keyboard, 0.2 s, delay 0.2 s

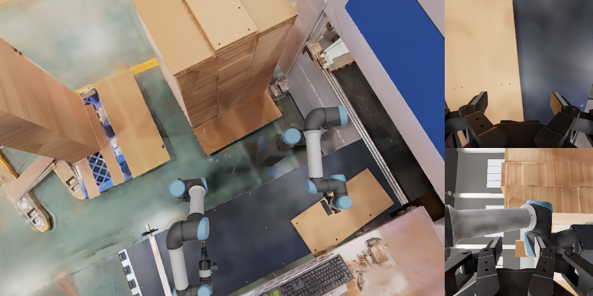R -122 1689 -280, -8 0 100, 1 100 0, 44. L 698 1660 -21, 10 99 -1, -45 5 89, 85. Camera 1941, 0 98 20, 100 0 0

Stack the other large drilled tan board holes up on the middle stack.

L> d38 f11 w15 q3
